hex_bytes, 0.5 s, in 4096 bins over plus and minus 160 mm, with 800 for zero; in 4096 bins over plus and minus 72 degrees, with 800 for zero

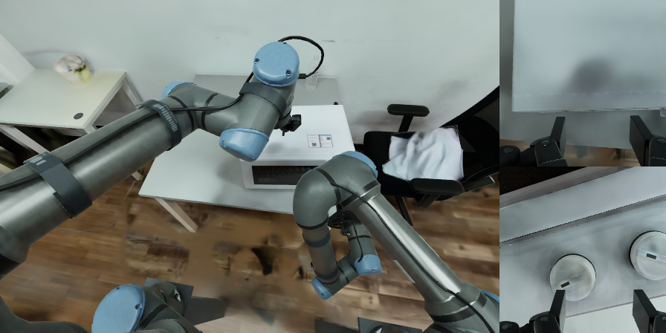R 322 795 405, -1 7 100, 28 -96 7, 52. L 37 483 441, 3 93 37, 100 0 -7, 50. Camera 919, -6 83 55, 100 8 0

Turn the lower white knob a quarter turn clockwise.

8846FD73C7A07B568E67B8008008008008008006D6
